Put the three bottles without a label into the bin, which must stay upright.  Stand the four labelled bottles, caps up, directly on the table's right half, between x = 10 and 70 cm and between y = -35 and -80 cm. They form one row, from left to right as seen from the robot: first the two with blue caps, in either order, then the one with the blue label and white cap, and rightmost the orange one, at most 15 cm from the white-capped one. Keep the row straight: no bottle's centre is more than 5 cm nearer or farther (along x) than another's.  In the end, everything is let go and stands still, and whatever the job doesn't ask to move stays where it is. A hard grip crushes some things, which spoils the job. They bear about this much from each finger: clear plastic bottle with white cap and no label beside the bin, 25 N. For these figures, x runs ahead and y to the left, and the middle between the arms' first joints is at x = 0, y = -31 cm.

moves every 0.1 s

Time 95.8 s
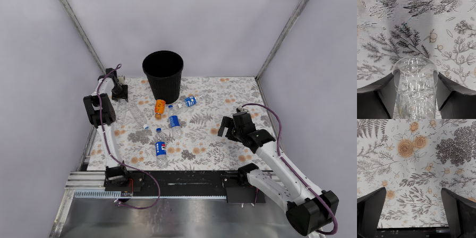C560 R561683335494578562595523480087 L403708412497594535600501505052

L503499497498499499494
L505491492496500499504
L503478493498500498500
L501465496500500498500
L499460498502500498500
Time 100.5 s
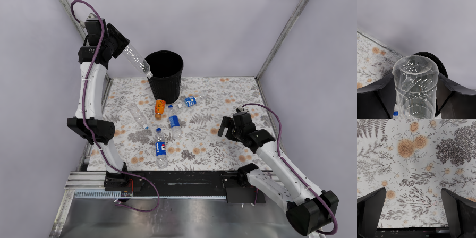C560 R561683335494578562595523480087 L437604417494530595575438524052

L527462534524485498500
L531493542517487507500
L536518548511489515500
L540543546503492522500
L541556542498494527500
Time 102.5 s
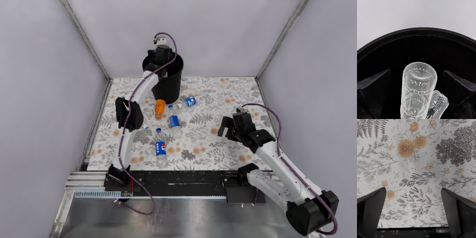C560 R561683335494578562595523480087 L473650443484529594599502516082

L508515501
L508515501
L508515502
L507515502
L505514502
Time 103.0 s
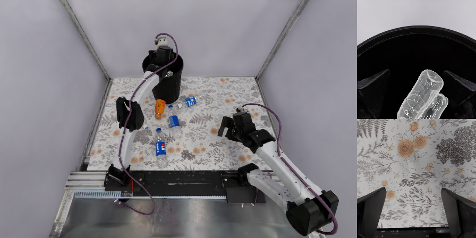C560 R561683335494578562595523480087 L475652443485530594599502515083

L502511502
L499507501
L498502500
hold
L499497500
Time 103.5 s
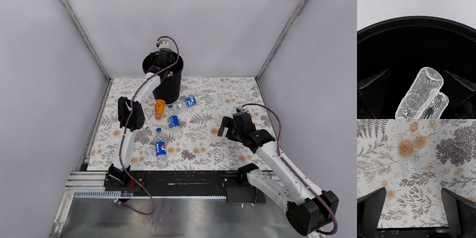C560 R561683335494578562595523480087 L476655444485531594599503515083

L499495500
L499495500
L499495500
L499495500
L499495500
L499495500
L499495500
L500490492499500501500
L500484485498500501500
L500465477498502501500
L499445469498504500500
L492430463498504497500
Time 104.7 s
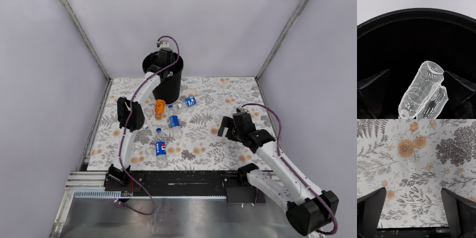C560 R561683335494578562595523480087 L475654440485535592599506513083

L484421459498504493500
L465429452493501489500
L449446446487499486500
L429470442480494484500
L417487440475491482500
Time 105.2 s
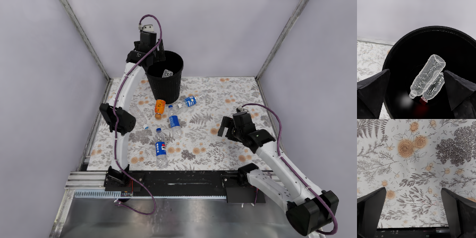C560 R561683335494578562595523480087 L461630426490543590599495514083

L419504440473489482500
L427513441473488481500
L444532443470489483500
L457543446468490483500
L470558453466490484500
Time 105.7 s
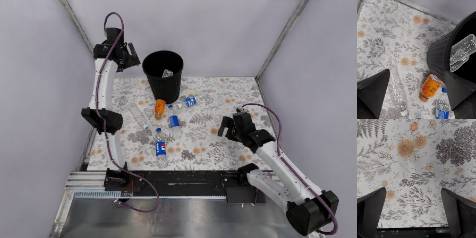C560 R561683335494578562595523480087 L433636411486570570593485533083

L477571458463490485500
L482587465460490486500
L486601469457490487500
L488603470457490487500
L489597469460490488500
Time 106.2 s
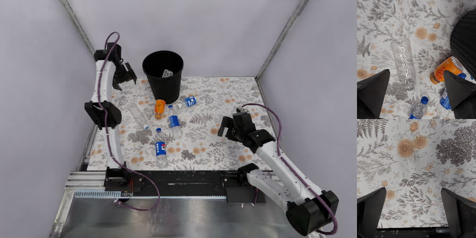C560 R561683335494578562595523480087 L425663403490592538587490548083

L491581470466491490500
L492567472471492491500
L495548474477493493500
L497537477481495495500
L499522480486496496500
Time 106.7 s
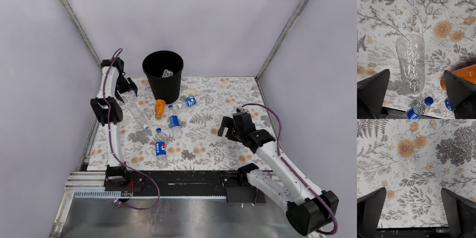C560 R561683335494578562595523480087 L422688399496599509583498556083

L500511483490496497500
L500505484492497497500
L500504485492497498500
L500504485492497498500
L499504485492497498500
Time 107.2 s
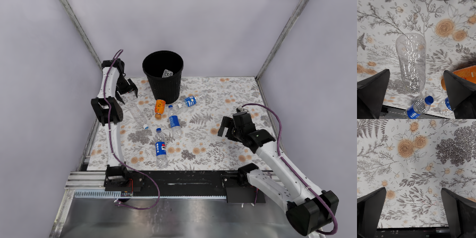C560 R561683335494578562595523480087 L422689398497600507583499556083

L499504486493497498500
L499504490494498498500
L500503494497499499500
L502503497
L502501499
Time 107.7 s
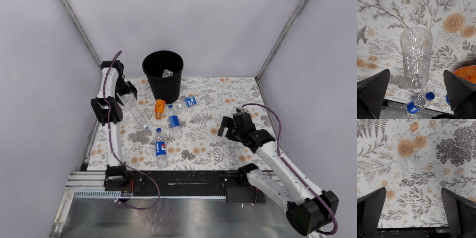C560 R561683335494578562595523480087 L421690395498600501581501558083

hold
L501499501
L501498502
L501497502
L501495504
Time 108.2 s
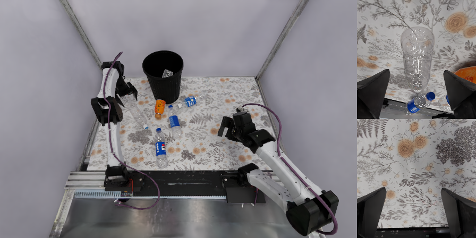C560 R561683335494578562595523480087 L421692394498600499581502558083

L500495503
L500494503
L499494502
L500494501
L500494501
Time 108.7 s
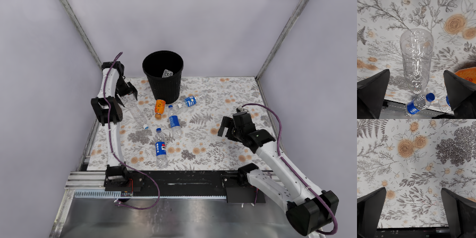C560 R561683335494578562595523480087 L421692395498600500581501558083

L500494500
L499495500
L499496500
hold
hold
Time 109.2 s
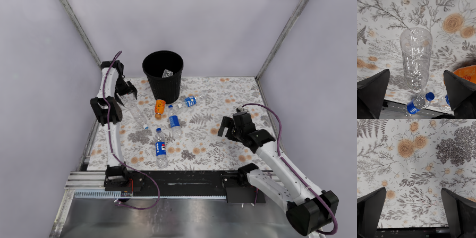C560 R561683335494578562595523480087 L421690395498600502581501558083

hold
L500505506502500500500
L499510512505500500500
L500521512504500500500
L500532509
L501535506
L500535504502500500500
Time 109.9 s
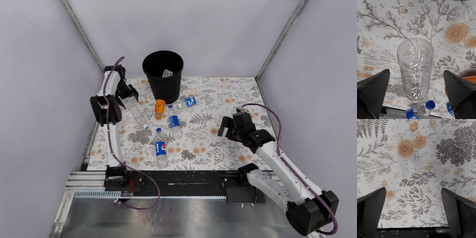C560 R561683335494578562595523480087 L421699395498600501581501558083

L500528505
L500522507503500500500
L500514505
L500509504
L500510500501500500494
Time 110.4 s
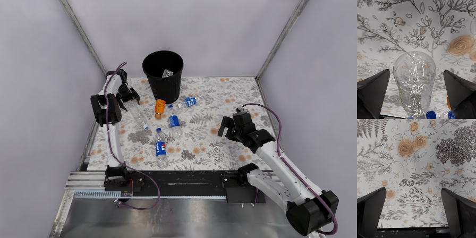C560 R561683335494578562595523480087 L421706395498600502581500558083

L500508500500500500494
L500506501500500500487
L500505501501500500487
L500505501500500500487
L500505500500500500487
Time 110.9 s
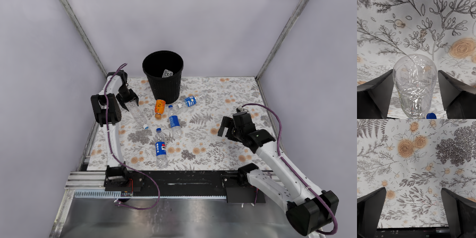C560 R561683335494578562595523480087 L421707395498600503581500558065

L500504500500500500487
L500504500500500500487
L500504499500500500487
L500504499499500500488
L500504499499500500490
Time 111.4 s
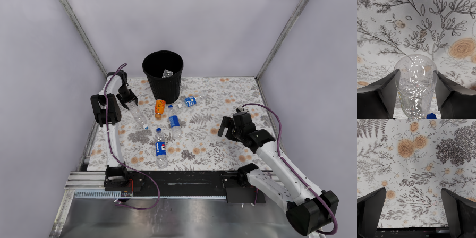C560 R561683335494578562595523480087 L421707396498600503581500558051

L500504499499500500494
L500504499499500500494
L501499493496500500494
L502493488493500499504
L503480492496499498500
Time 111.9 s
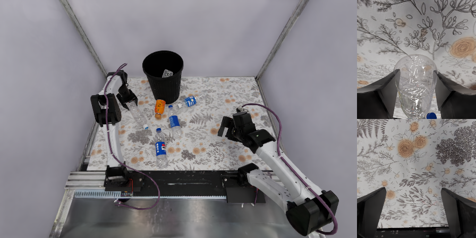C560 R561683335494578562595523480087 L421707395498600502581500558051

L504468497499499497500
L503468502502498497500
L503471502503498497500
L503480499501499498500
L503484498
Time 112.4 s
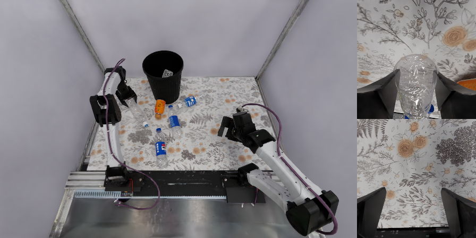C560 R561683335494578562595523480087 L422700396500600504581498559051

L502485499
L502487500
L502489499
L502489499
L501490500
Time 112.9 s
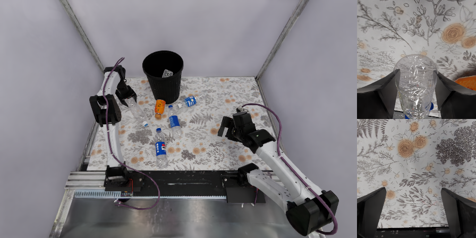C560 R561683335494578562595523480087 L422698396500600504581498559051

L501492500
L501494500
L500496500
L500498500
hold
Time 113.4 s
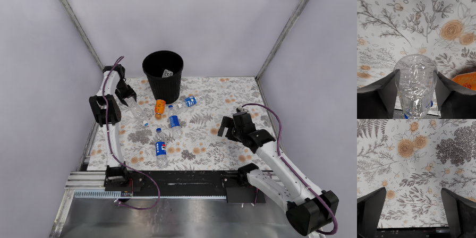C560 R561683335494578562595523480087 L423697396501600504581497559051

hold
hold
hold
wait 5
L504492502503498496500
L508482503505496493500
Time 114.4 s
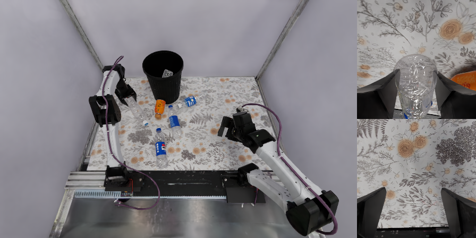C560 R561683335494578562595523480087 L423696396502600505580496559051

L513460507510492488500
L515442510515490485500
L515427512519488483500
L514417514522487482500
L514413515524487482500
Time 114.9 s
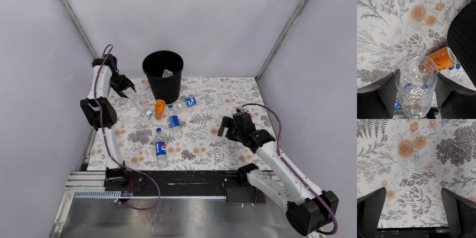C560 R561683335494578562595523480087 L428673398516595525570471565051

L515414516524487481500
L515418516524488481500
L514420519524489481500
L513421522526489482500
L512419526527489483500
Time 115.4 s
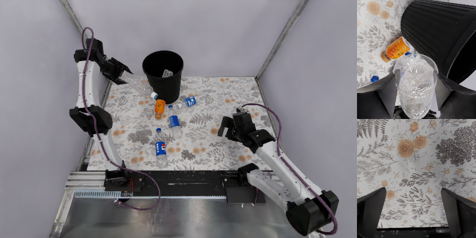C560 R561683335494578562595523480087 L433643402528580553552441562051

L510418532530488487500
L509416538533487490500
L510424548536487497500
L512430556537486503500
L518445562537487511500
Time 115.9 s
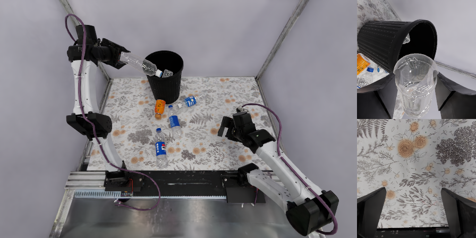C560 R561683335494578562595523480087 L438618412523554581540419543051

L521457565536488517500
L524477562531491524500
L526495557526493529500
L528514552520495533500
L530530549515497535500
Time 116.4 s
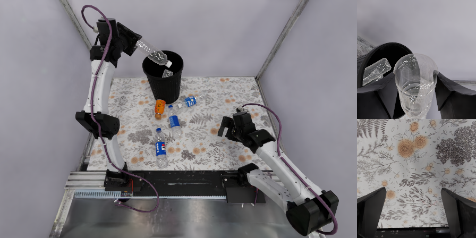C560 R561683335494578562595523480087 L452608425511530595559422518051

L530538544512498536500
L531538539511499536500
L530537532510500535500
L531535528510501534500
L530540523508501532500
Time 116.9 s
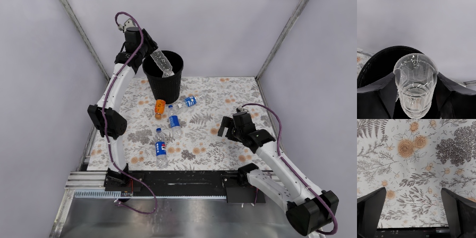C560 R561683335494578562595523480087 L465618431506525597583445509051

L529544521506501531500
L527550516504501528500
L525552511502502526500
L521553507500501523500
L518547503500501520500
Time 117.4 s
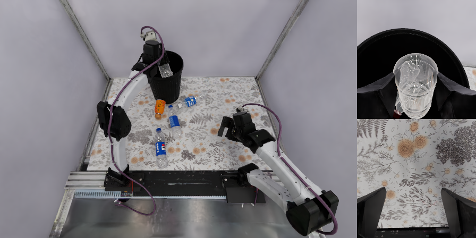C560 R561683335494578562595523480087 L477636430505528596597475502051

L513534503501500515500
L510527503502500511500
L505515506503499507533
L502508508504498504533
L501502508504498503526
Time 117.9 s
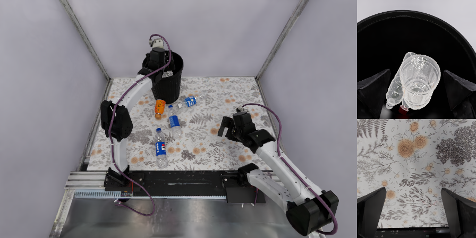C560 R561683335494578562595523480087 L479644429505531595599485500083

L501502508504498502500
L501503508504498502500
L501503508504498502500
L502504507503499502500
L503508505
